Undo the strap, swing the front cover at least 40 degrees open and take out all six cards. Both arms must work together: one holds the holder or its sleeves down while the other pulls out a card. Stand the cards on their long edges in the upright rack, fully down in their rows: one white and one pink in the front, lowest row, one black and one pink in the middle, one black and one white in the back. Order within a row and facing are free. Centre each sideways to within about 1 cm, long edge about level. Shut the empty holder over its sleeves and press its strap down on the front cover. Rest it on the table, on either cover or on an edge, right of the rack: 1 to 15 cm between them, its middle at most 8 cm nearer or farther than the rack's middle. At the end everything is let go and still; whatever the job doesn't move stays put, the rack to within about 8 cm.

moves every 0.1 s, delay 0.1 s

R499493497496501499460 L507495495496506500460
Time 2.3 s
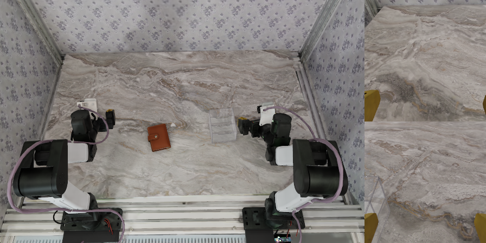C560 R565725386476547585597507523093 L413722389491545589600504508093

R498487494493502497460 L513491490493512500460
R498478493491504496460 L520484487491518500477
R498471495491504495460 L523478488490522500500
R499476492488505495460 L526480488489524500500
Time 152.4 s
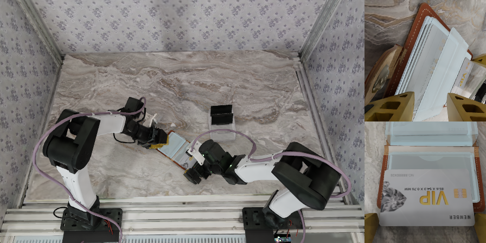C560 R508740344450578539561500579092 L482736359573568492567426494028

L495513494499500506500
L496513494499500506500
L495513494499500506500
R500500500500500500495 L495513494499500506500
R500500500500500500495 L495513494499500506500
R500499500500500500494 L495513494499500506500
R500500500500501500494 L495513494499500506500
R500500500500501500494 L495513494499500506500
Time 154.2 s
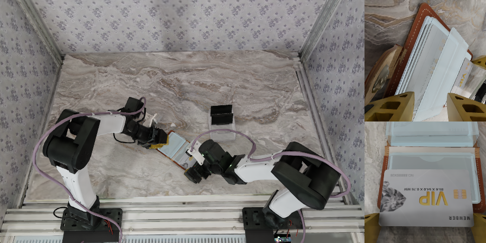C560 R508740344450578538561500579084 L482736359573568492567426494028

R500487500 L497508494499500506500
R498489501 L499505494499500506500
R497490502 L500502494500500506500
R496489503502500502500 L501499495500500506500
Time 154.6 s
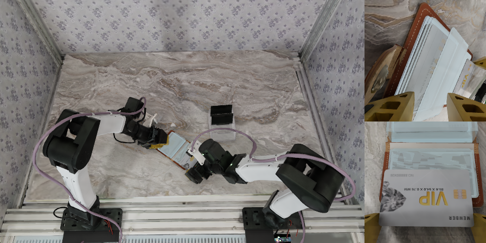C560 R509739343452580537561500579084 L482736359573568492567426494028

R495488504502500503500 L501497495500499505500
R495489504502500503500 L501494496500499505500
R497493503 L501492497499499505500
R499498501 L500491498499499504500
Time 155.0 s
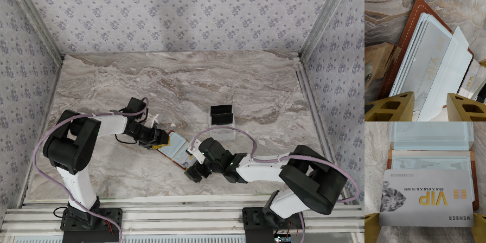C560 R508737344450578538561500579084 L483736358572569492569428493028

L499491499499498503500
L498491499500498503500
L498491500
L498491499
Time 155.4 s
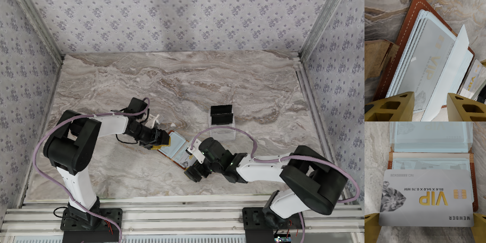C560 R508736344450578538561500579084 L483736358571570491570429494028

L498491499
L499491500
L500491503
L501493504
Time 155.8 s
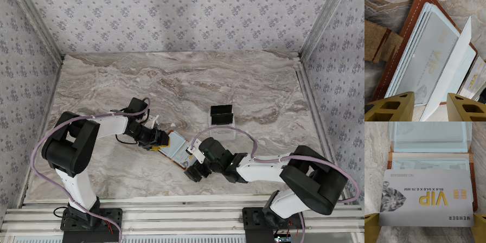C560 R508736344450578538561500579084 L482735357568572491572431495028

L502495504
L502496504
L502496504
L502496504
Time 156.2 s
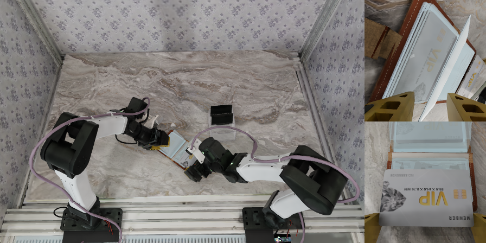C560 R508736344450578538561500579084 L482734357568573491572431495028

L502497504
L502498503
L501499501
hold
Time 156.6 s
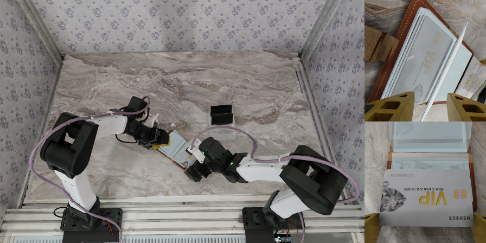C560 R508736344450578538561500579084 L483734357569572492572431495028

hold
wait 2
R499499501 L510495497500502499514
R498499503 L519489494500505499514
R497498504 L525486491500504499508
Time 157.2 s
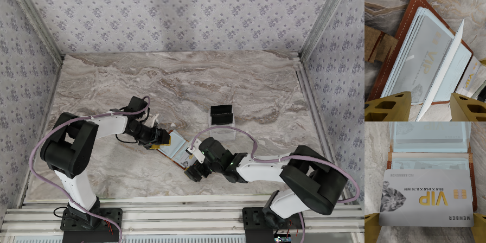C560 R508736344450578538561500579084 L484733357569572492572431494038

R497498505 L525487490
R497499505 L520491489
R498502504 L519493491
R497498503 L513495496
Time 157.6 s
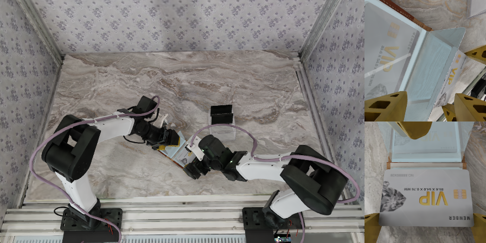C560 R507734346449576540562500578084 L492729354569571488570430491041

R496494501498499498500 L507497501
R496489501498499498500 L502498506
R496486501498499498500 L501500506
R499486498498499498500 L501500506
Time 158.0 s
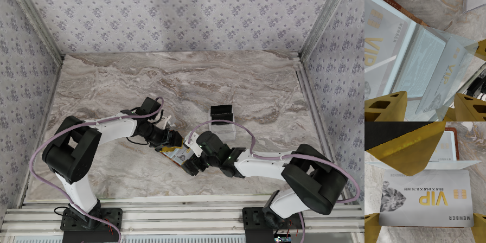C560 R505731348450576540562500578084 L494728352569571487571430493041

R501485497 L501500506
R502486496 L501499506
R501486496 L502499505
R499486498 L502499503
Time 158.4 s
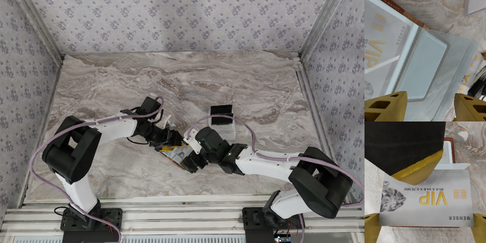C560 R504726349450577540562500578084 L494728353569572489572431493041

R498486499 L501500502
R496486500
R494485502
R492484503 L499502500
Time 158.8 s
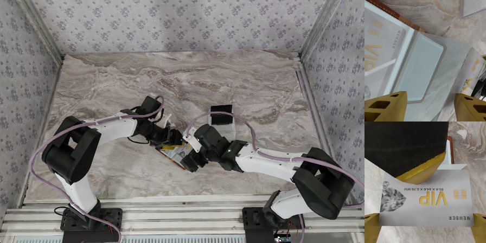C560 R505725349452579538563500578084 L494728353569571490571430492042

R490483504502498503500 L499503500
R489482505502498503500 L498503500
R487482506503498504500 L498504500
R486483506503498504500 L497504499
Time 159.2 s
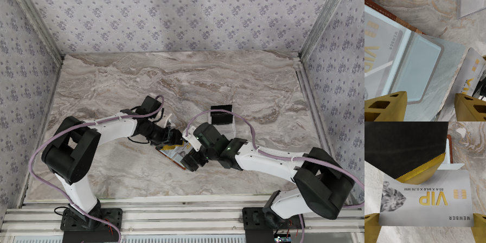C560 R505724349454581537563500578084 L495727354570571490570429491042

R486484506504498505500 L497505499
R486484506504498505500 L497505499
R486484507504498505500 L497505499
R486484507504498505500 L497505498
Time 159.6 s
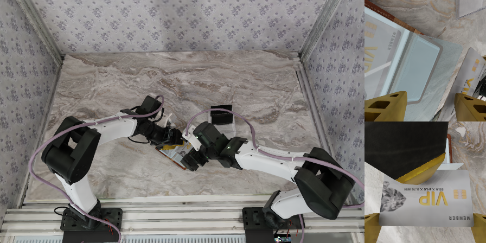C560 R506723349455581537563500578084 L495727354570570490570429491042

R486485507504498506500 L497505498
R486485507504499506500 L498505498
R487485507505499506500 L498505498
R487486507504499506500 L498505498
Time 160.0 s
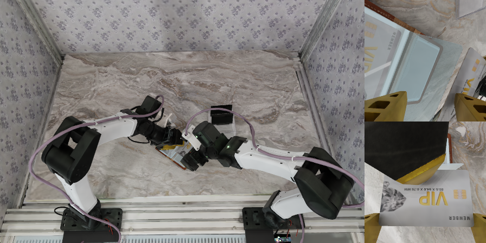C560 R506723349456582536563500578084 L495727354570571490570429491042

R487486507505499506500 L497504498
R488486506504499506500 L498504498
R489489505504499505500 L498504498
R490489505504499505500 L499504497
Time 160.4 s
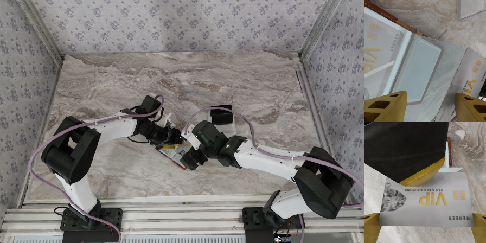C560 R505722349455581537563499578085 L495727354570571491570430491042

R491490504503499505500 L499503497
R492491504503499504500 L499503496
R493493503502499504500 L500502496
R494494501502499503500 L500502495
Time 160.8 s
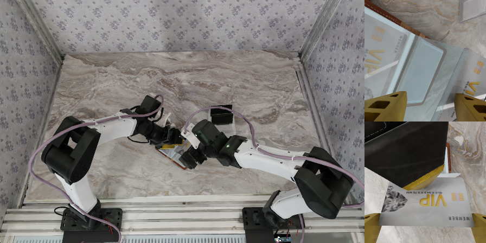C560 R504721350453580538562499578085 L494727355569572492571431491042

R496496500 L501502495497502500500
R498498499 L501501494497502499500
R498498499 L502501495498502499500
L502500496
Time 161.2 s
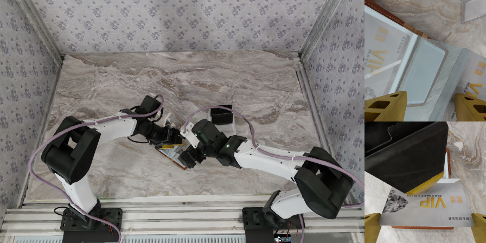C560 R503720351452578539562499578085 L494728355568572492572431492042

L502500496
R502501498 L502499497
R503502498 L502498497
R504503497 L502498498
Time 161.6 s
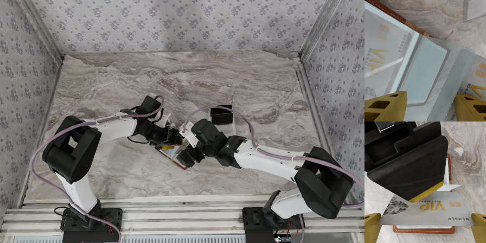C560 R501719351450577540562499579085 L494729354568572491572431492042

R505504497 L502497498
R505505497498501498500 L502497499
R505505497498501498500 L502497499
R505505498 L502497499
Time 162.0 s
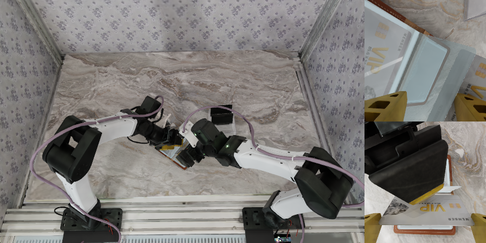C560 R501719351449577540561500579085 L494729354568572490572431492042

R505505498498501498500 L502497499
R506505498498501498500 L502497499
R505505498498501498500 L502498500
R505505498498501498500 L502498500
R505506498498501498500 L501498500
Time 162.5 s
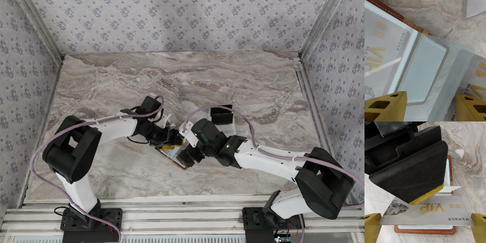C560 R501718351449576540561500579085 L494728354569572490572431492042

R505506498 L501498500
R505506498
R505505499
R504505499 L501498501
R504505499 L501498501
R504505499 L501498501
R511504493 L501498501500500499495
R518502487 L501498501500500499495
R527497492495507494500 L500499502501499500494
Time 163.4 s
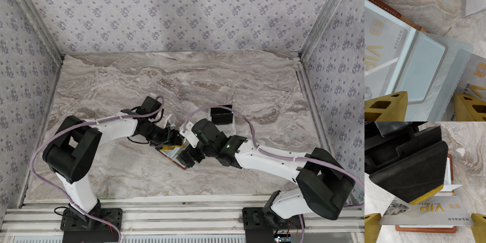C560 R502718350449577539561500579085 L494728353569571489571430492039

R533494500490514489500 L498500505501498501494
R538495510484520484500 L497501506501498501494
R542496515480525481500 L496501506502498502494
R546503516478527477500 L496501506501498502500
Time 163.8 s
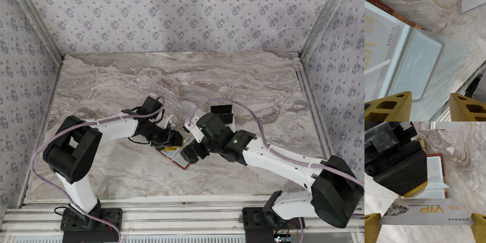C560 R506709352453579539568505573085 L495728352570570488570429491032

R549510515476528474500 L496502505501498502500
R549515515476527474500 L504500498501498502500
R551523508474524474500 L514497490
R549529505474520476500 L514494490501498502500
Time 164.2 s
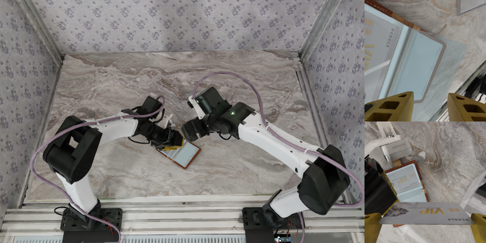C560 R511700363467587538584508553085 L496727352570571488570429491029

R545530504475517478500 L512491491500497501500
R540529506477514480500 L491485508501496499500
R535528507477513482500 L475481520502497498500
R531529507477512483500 L459486529502498498500
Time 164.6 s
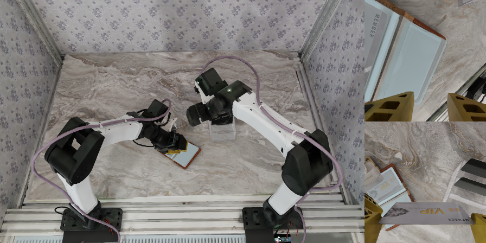C560 R516700373479593531592508537085 L497728350567573487573432492029

R529529506477512484500 L450491533503500497500
R528529505476512485500 L450497530502503495500
R528529504475512485500 L450504526501506495500
R528529503474512486500 L467505514499507495500
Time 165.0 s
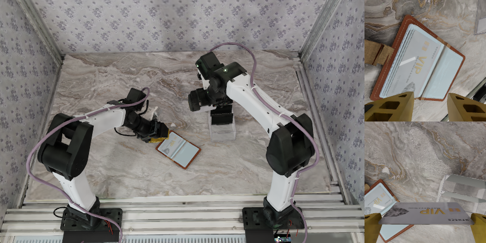C560 R519700385486595526596507525085 L480728363566574494574433495029

R528530501473512486500 L483500504499507495500
R528530499472511486500 L498494496500506494500
R527530497472511486500 L505492496500505494500
R531532489472509487500 L506492498499503494500
